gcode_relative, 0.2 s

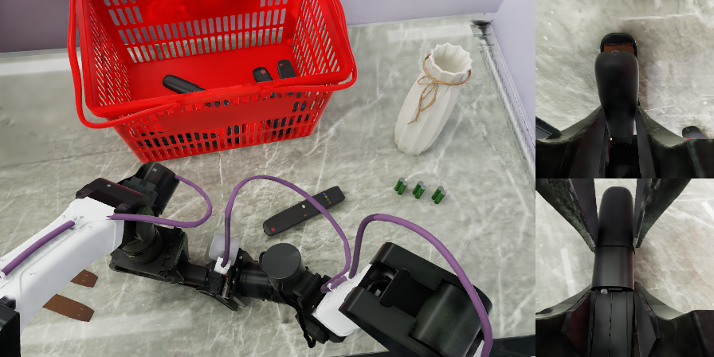R 243 110 18, 23 94 -27, 97 -23 0, 35. L 253 154 49, 0 -1 -100, 97 -25 0, 32. Camera 14 0 870, 44 0 -90, -1 -100 0

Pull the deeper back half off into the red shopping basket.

T1 G91 G1 X0.0 Y0.0 Z0.0 A0.0 B0.0 C0.0 S0.0
T2 G91 G1 X0.2 Y11.3 Z4.7 A0.0 B0.0 C-0.2 S0.0
